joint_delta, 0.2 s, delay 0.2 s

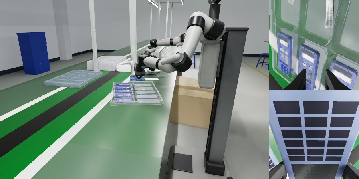R joints -26 55 -16 -81 -54 -71 -27, 479 -260 158, 22 57 -79, 25 75 61, 55. L joints -22 37 -39 -109 -48 -24 -53, 454 -16 126, 23 -57 -79, -37 70 -61, 20. Camera 130 1278 477, 25 -91 -32, -96 -26 0

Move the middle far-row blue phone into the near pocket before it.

R428410520560303470467459 L421424477600428487371501
